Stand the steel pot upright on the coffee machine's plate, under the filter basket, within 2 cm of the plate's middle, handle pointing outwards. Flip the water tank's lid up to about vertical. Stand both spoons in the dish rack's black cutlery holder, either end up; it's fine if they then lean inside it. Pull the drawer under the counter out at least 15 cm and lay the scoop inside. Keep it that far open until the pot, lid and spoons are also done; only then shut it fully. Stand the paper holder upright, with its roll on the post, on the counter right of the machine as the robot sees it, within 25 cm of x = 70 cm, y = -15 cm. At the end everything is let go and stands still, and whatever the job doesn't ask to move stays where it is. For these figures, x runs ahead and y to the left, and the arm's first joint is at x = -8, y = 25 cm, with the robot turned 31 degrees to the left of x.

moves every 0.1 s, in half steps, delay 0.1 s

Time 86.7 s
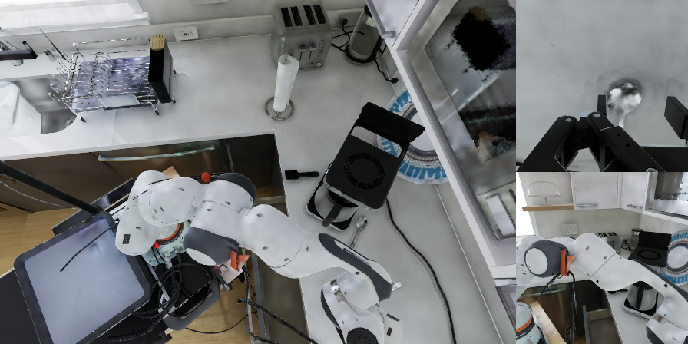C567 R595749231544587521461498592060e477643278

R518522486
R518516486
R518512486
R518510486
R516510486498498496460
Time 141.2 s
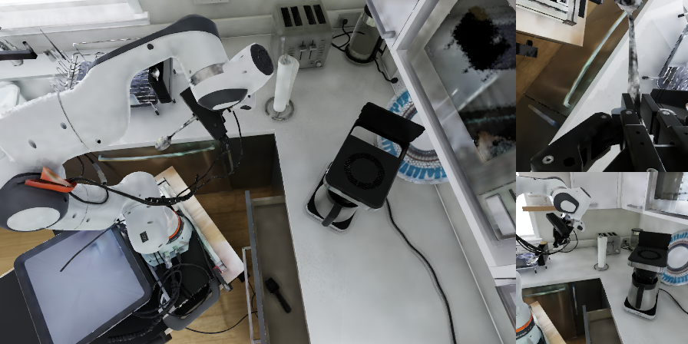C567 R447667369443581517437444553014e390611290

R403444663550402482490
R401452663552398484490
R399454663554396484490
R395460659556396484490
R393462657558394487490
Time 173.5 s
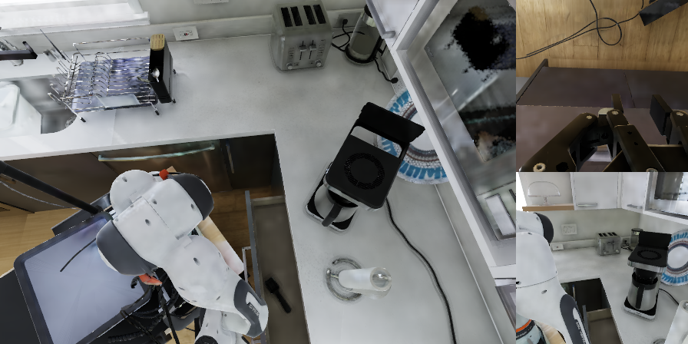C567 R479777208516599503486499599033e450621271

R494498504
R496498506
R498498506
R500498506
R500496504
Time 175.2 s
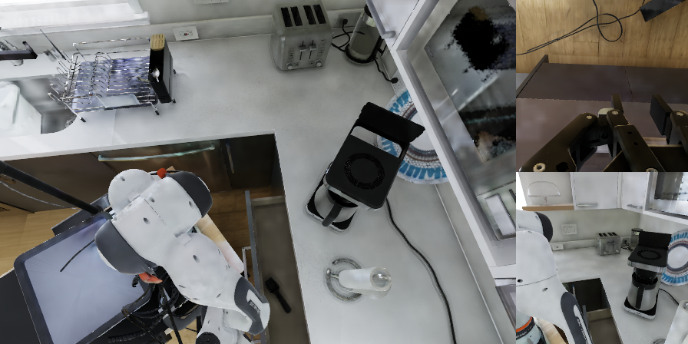C567 R482776210518598503486500599033e450621272

R548506496500504498500
R546508496
R552510494502504498500
R564510497502504496500
R592510501502502494500
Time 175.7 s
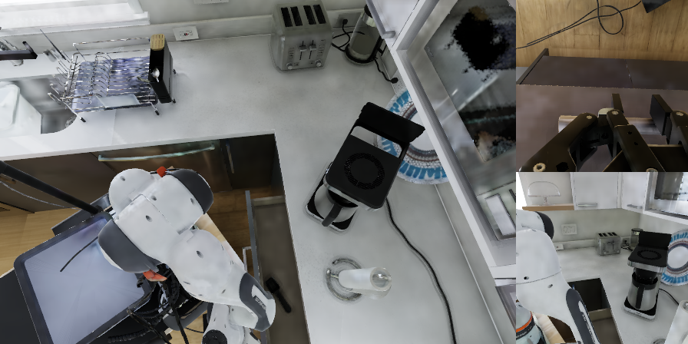C567 R487776211519598502487500599033e451621273

R618510503502502490500
R644510505504502486500
R664510507504502484500
R674510509504502482500
R674510509504502482500
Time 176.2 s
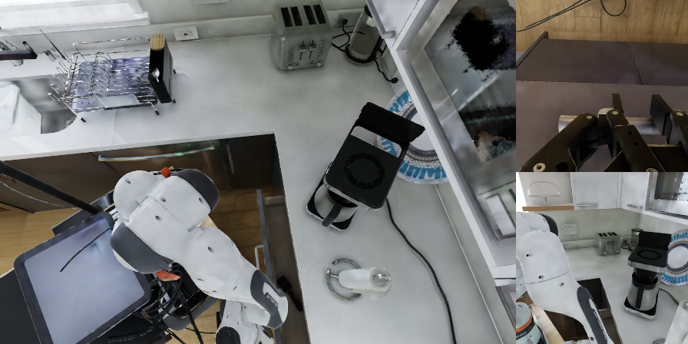C567 R502776212525597502487501599033e454623273

R660510507504500484500
R646510507506500486500
R622510503506502488500
R602512503506502490500
R582516503506502494500
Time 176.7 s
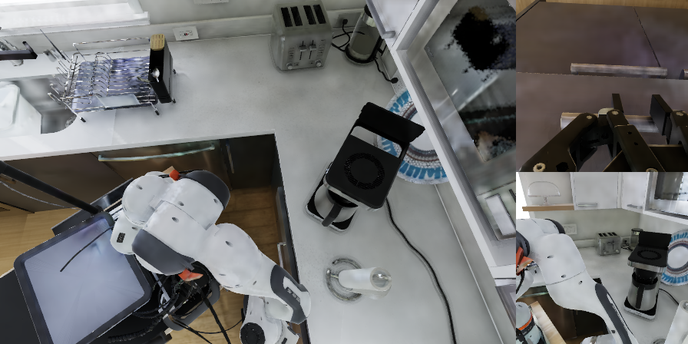C567 R523775214533594503487502599033e460627273

R570518503506502496500
R560522505506502498500
R556522504506502498500
R556522504506502500500
R556522506506502500500
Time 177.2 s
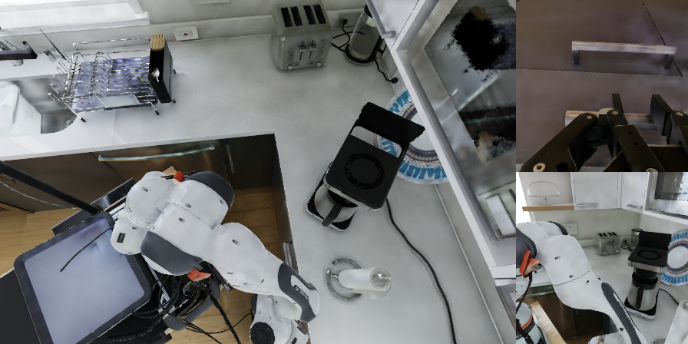C567 R532774214537593502487502599033e463630273

R558522506506502500500
R558520506
R562518509
R568514509
R572510511
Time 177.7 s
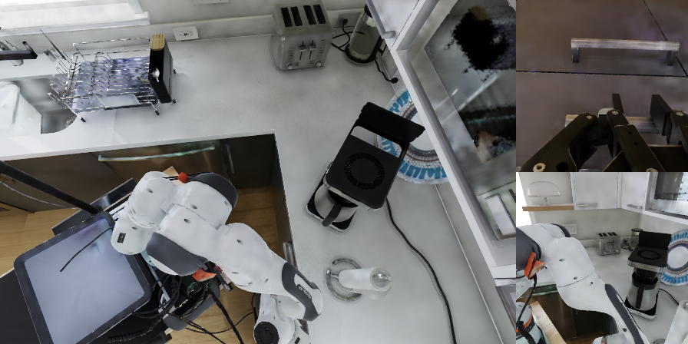C567 R535776214536593502488502599033e465631273

R576506511
R574504511
R574500511504498496500
R574498511504498496500
R572498511504500496500
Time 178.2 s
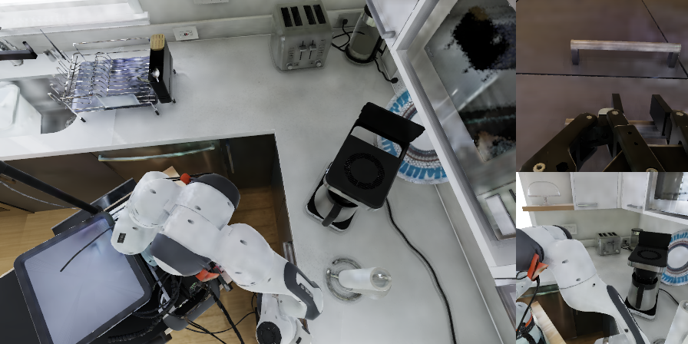C567 R535777214535594503488502599033e465632273

R572496511504500496500
R572496511504500496500
R572496511504500496500
R572496511504500496500
R556496508504500496500
R538496506
R508490504504500498500
R480486500
R448472498504500502513
R416460495504498506513
R398436495504498508529
R392414501504496512519
R404390511506498512532
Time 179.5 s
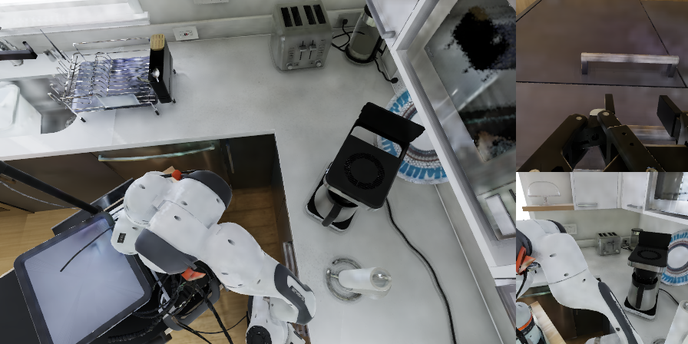C567 R526771210533594500488504599051e459627274

R416374521508500510523
R434380529510500508520
R444390532510500508511
R456420530508500506509
R466446526508502506500
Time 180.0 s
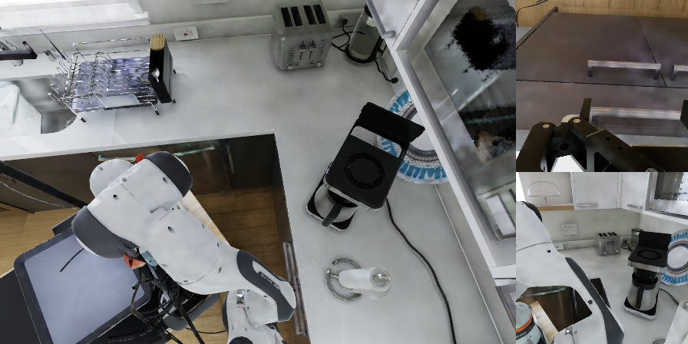C567 R514749209530595501487503599084e440614279

R476476522508502506500
R482496518506502508500
R488506512506500508500
R490510508504500508500
R492510506504500508500
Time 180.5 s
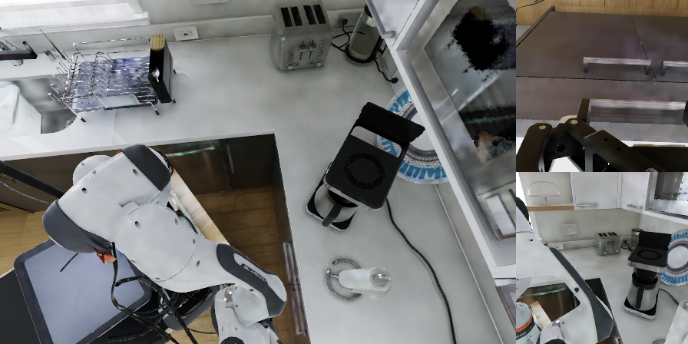C567 R511743211530595502487502599087e431611280

R492508504504500508500
R494508502504502508500
R496506500
R500504496
R504502496
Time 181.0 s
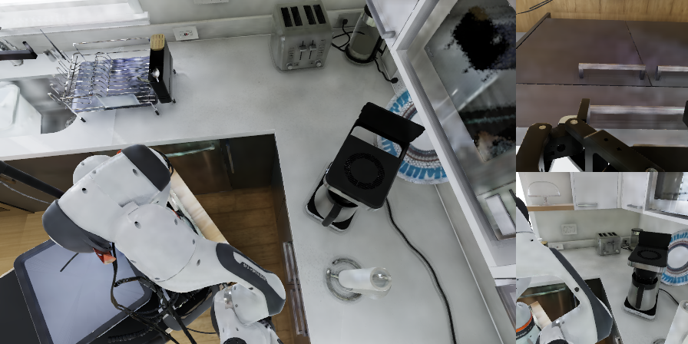C567 R509744212527596504488500599087e431611280

R504502494
R504502494
R504502494
R502502496
hold
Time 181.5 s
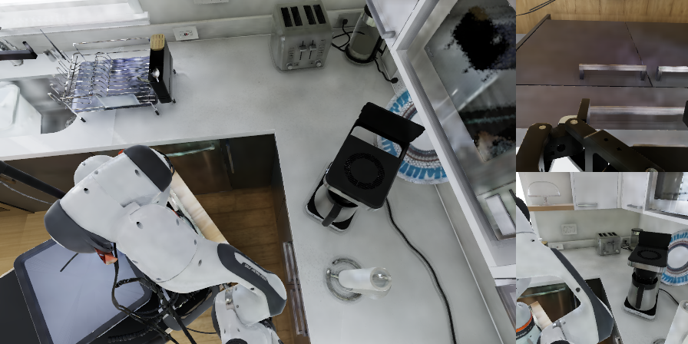C567 R510744212527596504488500599087e431611280

hold
hold
hold
hold
hold
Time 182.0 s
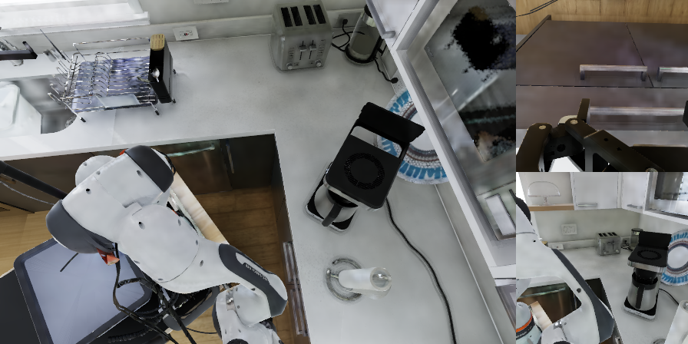C567 R510745212526596503488500599087e432611280

hold
hold
hold
hold
hold
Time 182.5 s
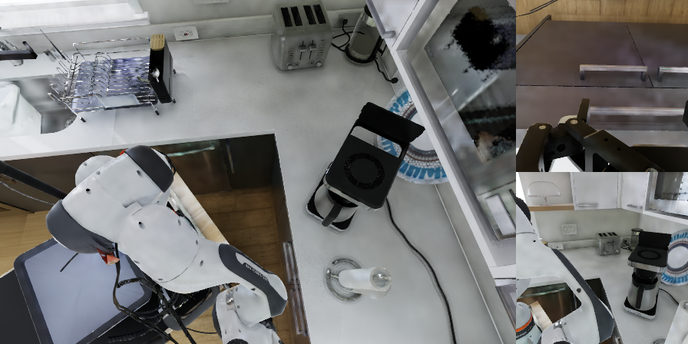C567 R510745212526596503488500599087e432611280

hold
hold
hold
hold
hold
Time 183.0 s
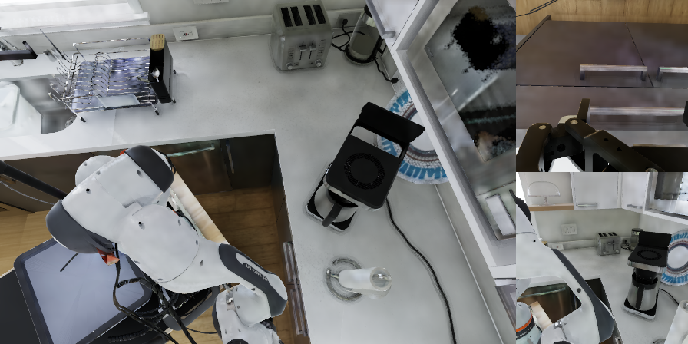C567 R510745212526596503488500599087e432611280

done
